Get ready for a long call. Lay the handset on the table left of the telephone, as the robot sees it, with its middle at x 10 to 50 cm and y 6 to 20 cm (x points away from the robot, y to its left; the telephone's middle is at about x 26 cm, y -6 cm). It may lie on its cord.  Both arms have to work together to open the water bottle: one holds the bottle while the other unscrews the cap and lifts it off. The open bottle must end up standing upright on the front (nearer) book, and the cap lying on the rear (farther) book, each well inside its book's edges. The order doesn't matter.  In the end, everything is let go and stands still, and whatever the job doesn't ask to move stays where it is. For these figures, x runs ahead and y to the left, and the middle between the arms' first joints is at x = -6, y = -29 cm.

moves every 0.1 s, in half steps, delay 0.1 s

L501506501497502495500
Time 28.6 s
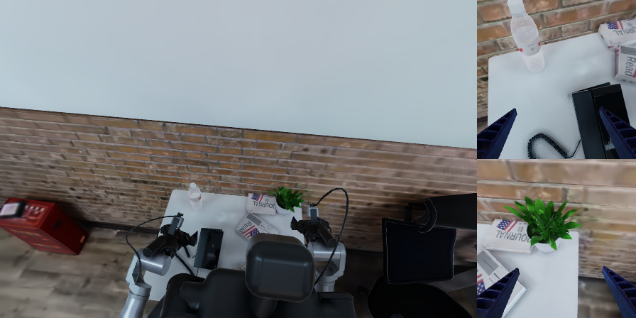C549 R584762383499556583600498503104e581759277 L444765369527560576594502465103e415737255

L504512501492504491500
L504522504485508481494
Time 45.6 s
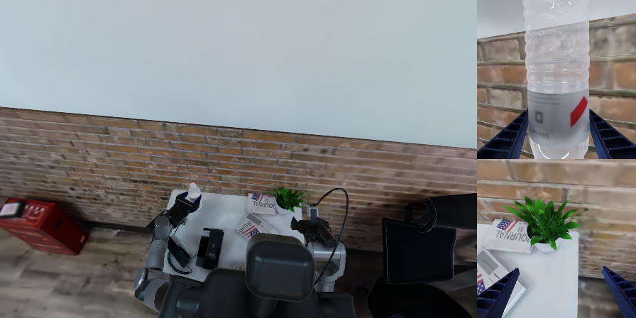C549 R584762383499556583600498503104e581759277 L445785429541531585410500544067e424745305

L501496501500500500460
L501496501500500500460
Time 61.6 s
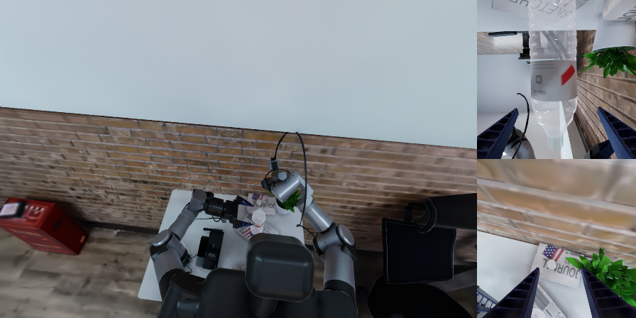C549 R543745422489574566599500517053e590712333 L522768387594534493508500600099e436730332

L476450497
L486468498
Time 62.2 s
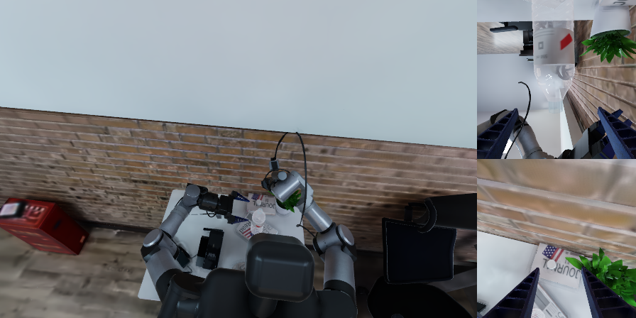C549 R543745422489574566599500517053e590712333 L517758387594534492508500600099e429727332

hold
hold
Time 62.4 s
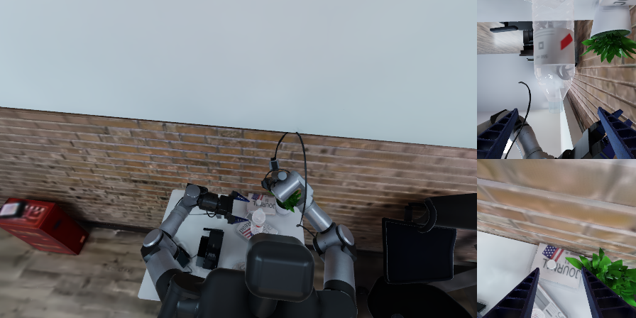C549 R543745422489574566599500517053e590712333 L517758387594533492508500600099e429727332

hold
hold
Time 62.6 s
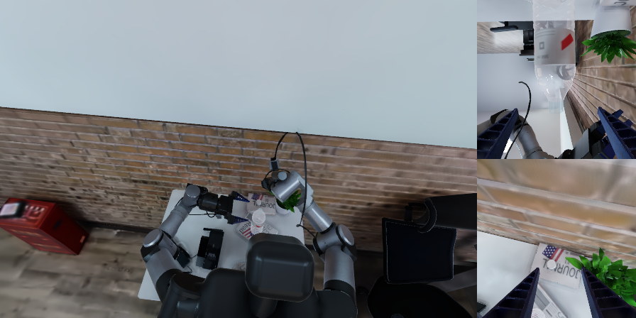C549 R543745422489574566599500517053e590712333 L517758387594533492508500600099e429727332

hold
hold
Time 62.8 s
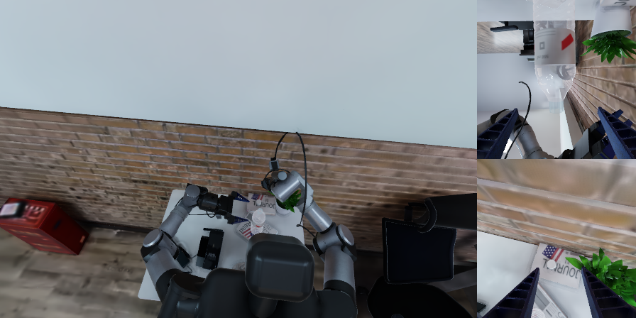C549 R543745422489574566599500517053e590712333 L517758387594533492508500600099e429727332

hold
hold
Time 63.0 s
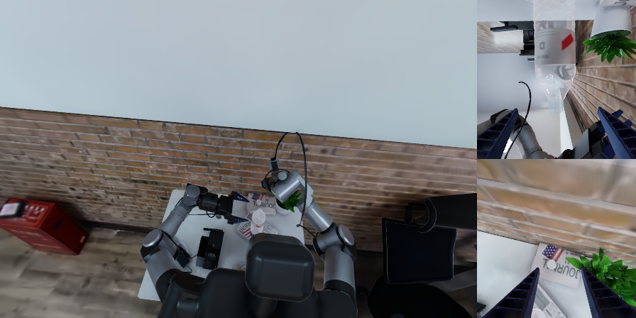C549 R543745422489574566599500517053e590712333 L517758387594533492508500600099e429727332

hold
hold
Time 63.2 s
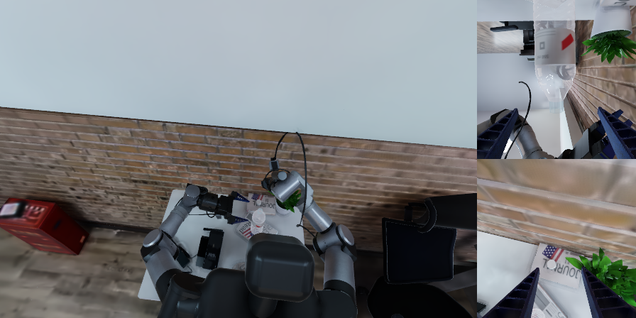C549 R543745422489574566599500517053e590712333 L517758387594533492508500600099e429727332

done
